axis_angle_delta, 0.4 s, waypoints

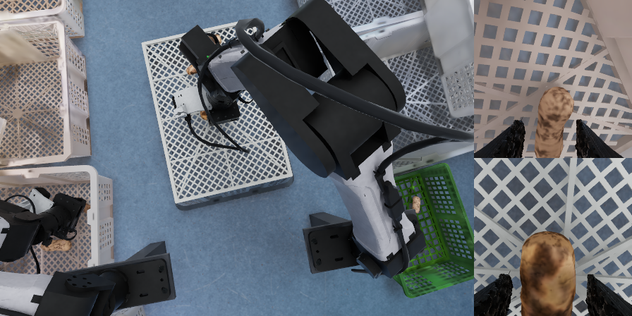R 326 0 170, -3 19 -98, 99 10 -1, 53. L 156 421 35, 19 -2 -98, 78 -61 17, 38. Camera 143 -17 862, 9 -2 -100, -17 -98 1

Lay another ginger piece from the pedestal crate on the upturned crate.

right position: 0.0 -0.1 0.0; rotation: 0.40 -0.86 -0.32 0.6; gripper: 5.4
left position: -0.2 -0.6 -1.1; rotation: -0.35 0.44 0.83 1.1; gripper: 0.0
